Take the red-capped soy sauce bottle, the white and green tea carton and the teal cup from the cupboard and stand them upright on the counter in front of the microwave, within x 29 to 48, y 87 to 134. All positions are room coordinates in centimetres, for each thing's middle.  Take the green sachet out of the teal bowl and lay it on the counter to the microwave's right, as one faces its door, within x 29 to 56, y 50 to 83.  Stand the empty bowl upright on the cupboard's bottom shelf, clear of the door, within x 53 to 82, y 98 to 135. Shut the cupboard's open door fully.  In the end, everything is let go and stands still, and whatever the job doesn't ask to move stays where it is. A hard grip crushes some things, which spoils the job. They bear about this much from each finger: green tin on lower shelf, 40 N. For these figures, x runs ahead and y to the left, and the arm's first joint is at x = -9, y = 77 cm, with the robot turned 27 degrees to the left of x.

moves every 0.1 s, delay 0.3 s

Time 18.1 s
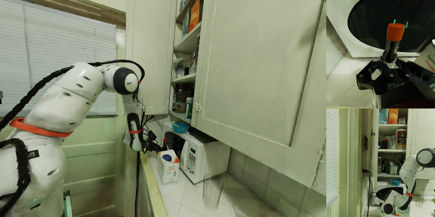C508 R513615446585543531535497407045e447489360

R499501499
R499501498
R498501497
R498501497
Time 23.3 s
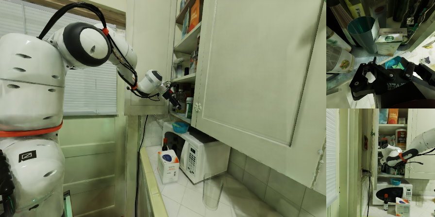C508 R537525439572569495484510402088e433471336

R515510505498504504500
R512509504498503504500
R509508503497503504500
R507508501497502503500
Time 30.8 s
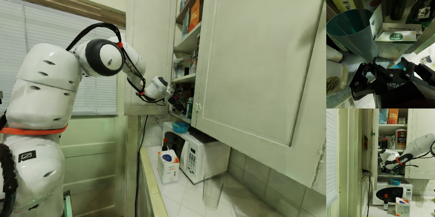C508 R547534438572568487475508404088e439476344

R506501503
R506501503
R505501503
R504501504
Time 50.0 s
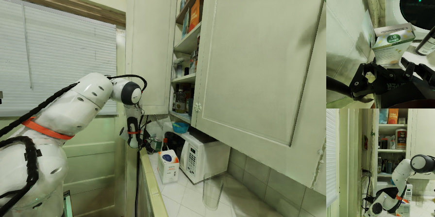C508 R487626473568559543546511412088e449499370

R501493501
R501493501
R501494500
R500495499
R491494494
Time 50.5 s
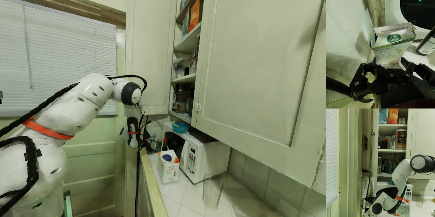C508 R487626473568559543546511412088e449499370

R481493488
R469492481
R460490475
R465484465
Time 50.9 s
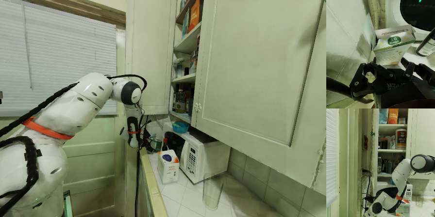C508 R487625473568559544547512412088e448497369

R473478456499502498500
R484479459499503498500
R500472449499504497500
R513466441498505497500
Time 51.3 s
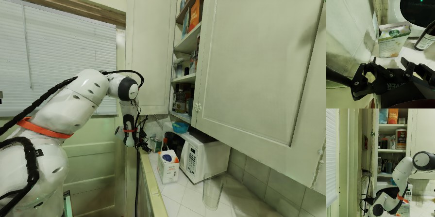C508 R477622468566559546549512414088e444492366

R523461431498505497500
R529457425498505497500
R528451427498504498500
R526446431498503498500
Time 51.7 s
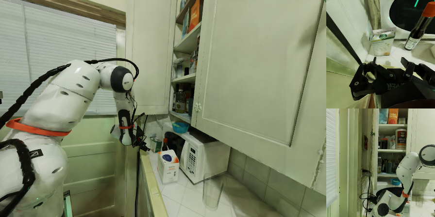C508 R479614457568558545549510413088e439483357

R523439441498502497500
R522434449498501497500
R519429461498502497500
R518427469497502498500
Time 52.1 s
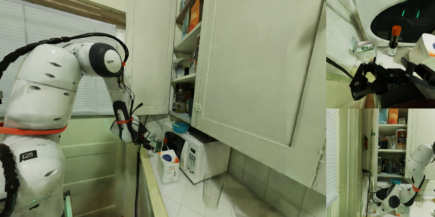C508 R488599440571557542546508411088e432473341

R515426479497502498500
R514426485497502498500
R514428489497502498500
R514430491497502499500
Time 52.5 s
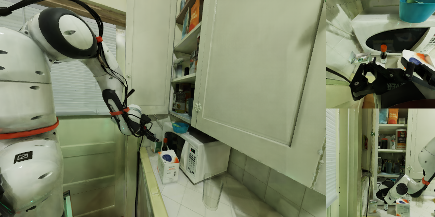C508 R495577433573555541545506411088e422468325

R517431495
R521432498498501500500
R529436504498501499500
R536442509
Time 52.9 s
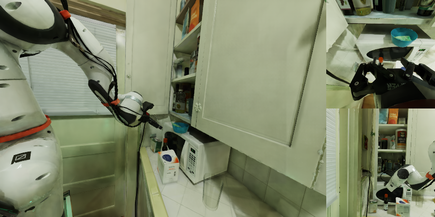C508 R500553432575553539544504410088e413466314

R545452517497500500500
R553460523496500501500
R553474527496500502500
R551486530496501502500
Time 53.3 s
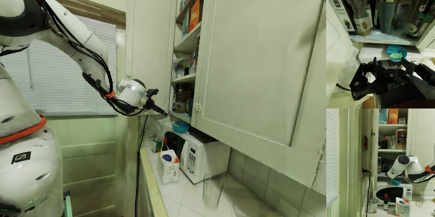C508 R509531432577550539543503410088e411467310

R549494531496501502500
R537502526497501503500
R538503525497501503500
R540502524497501503500
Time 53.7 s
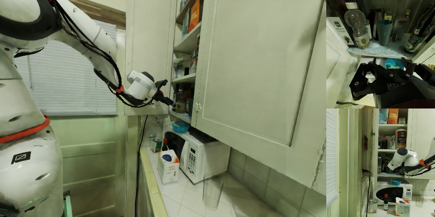C508 R523519437578549538543502410088e416466315

R543501524497501502500
R543505524497501502500
R539510522497501502500
R534514520498501503500
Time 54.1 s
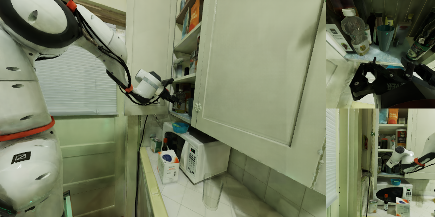C508 R533516442578549538543501410088e423467321

R529515518498500503500
R524514516498500503500
R520514514498500503500
R517514512499500503500
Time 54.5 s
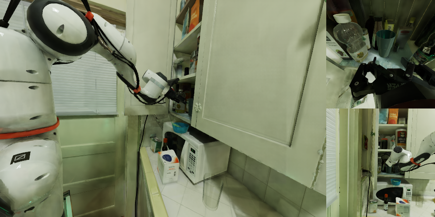C508 R542515446579549537542500409088e429468327

R515514511499500503500
R515515510499500503500
R515515510499500503500
R514515510499499503500
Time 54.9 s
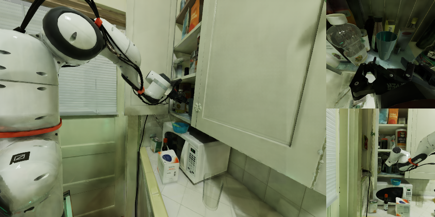C508 R545516449579549536542500409088e432469330

R511514509499499503500
R509514507499499503500
R507513506499500503500
R506513506499500503500
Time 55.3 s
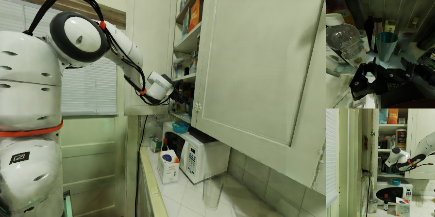C508 R548516450579549536542499409088e434470331

R505513506499500503500
R505513505499500503500
R505512505499500503500
R504508504
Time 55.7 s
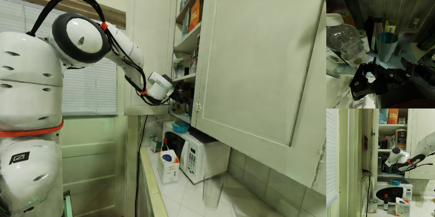C508 R548517450579549536542500409088e435471332

R502503503
hold
R498498500
R498499499
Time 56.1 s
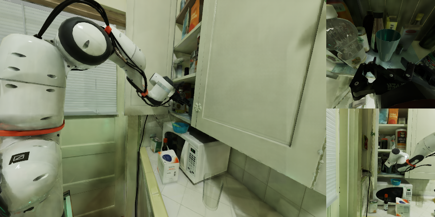C508 R550520451578552536542500409088e436471334

R498499498
R499500498
R499500498
R499500498
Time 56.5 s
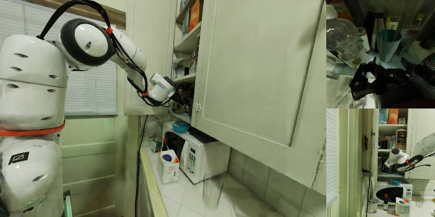C508 R550520452578552536542500409088e437472334

R498500498
R498500498
R498500498
R505504501
R511508504
R517512508
R521515512
R524515515
R524514516
R524512516
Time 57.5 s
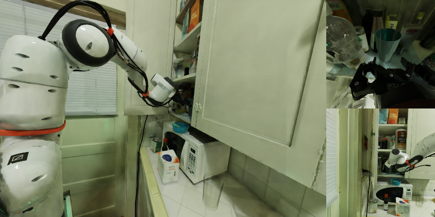C508 R552522451578552535541500409088e438472335

R523511516
R518507514
R517506513
R516505512
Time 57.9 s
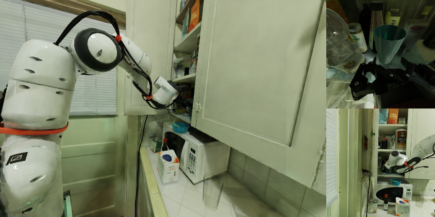C508 R557526454577553535541500409088e442475338

R516504511
R514504510
R514504509
R513505509
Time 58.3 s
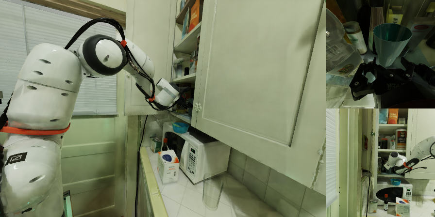C508 R560528456577553535541501409088e445476341

R514505509
R513504509
R511503508
R508502508
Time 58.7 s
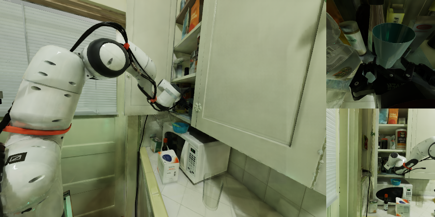C508 R562529457577553535541501409088e447478342

R507501507
R506500506
R505500506
R505501505
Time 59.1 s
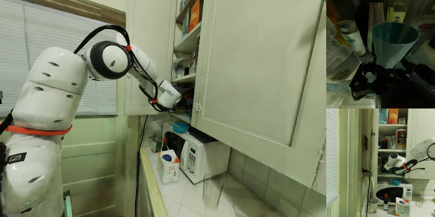C508 R564530457577553535541501409088e448479343

R503501504
R501500503
R500499502
R499499501
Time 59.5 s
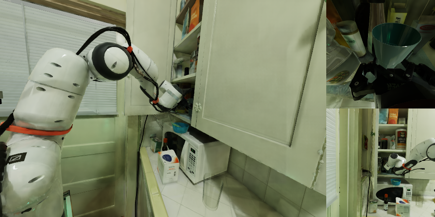C508 R565530458577552536542500409088e449479344

hold
hold
hold
hold
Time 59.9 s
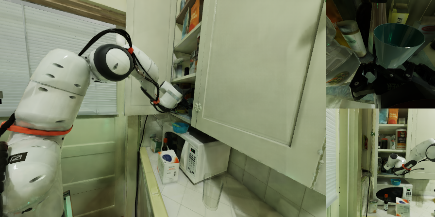C508 R565530459578552536542499409088e449480344

hold
hold
hold
hold
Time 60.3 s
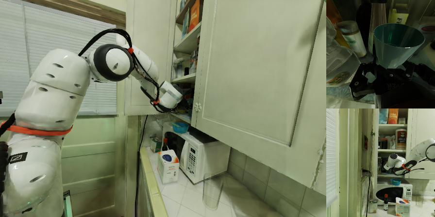C508 R565530459578551536542500409088e449480344

R499500499499500500460
R499500499499500500460
R499500499499500500460
R499500499499500500460
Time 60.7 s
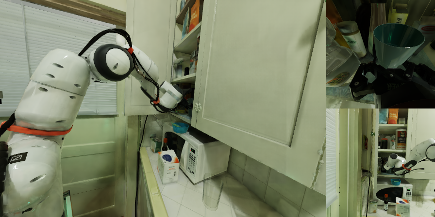C508 R565530459578551536542500409085e449480344

R499500499499500500460
R499500499499500500460
hold
hold
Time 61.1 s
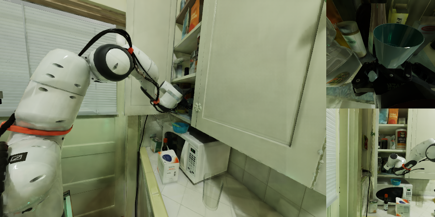C508 R565530459578551536542500409075e449480344

hold
hold
hold
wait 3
R492494496
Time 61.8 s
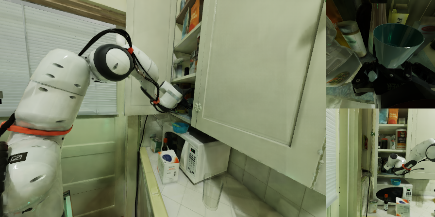C508 R565530459578551536542500409074e449480344

R484487493
R470486488
R459488483
R459492482
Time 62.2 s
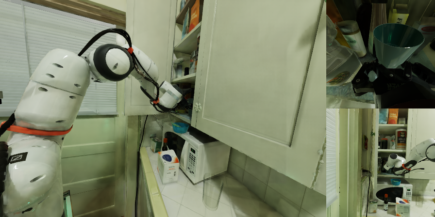C508 R564529459578552536542499409074e448479343

R456495479
R454496477
R459497479
R457496478
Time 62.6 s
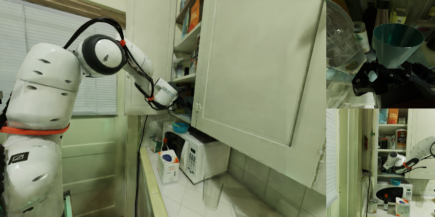C508 R554526457578552536543498410074e442475339

R455496478
R459496480
R461496480
R466496482
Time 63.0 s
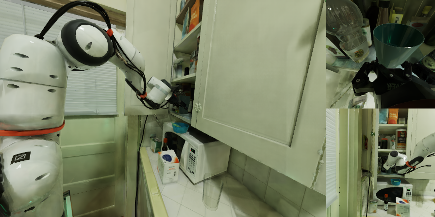C508 R542526452577552535543498410074e434471333

R471496484
R475496487
R479496489
R485497492
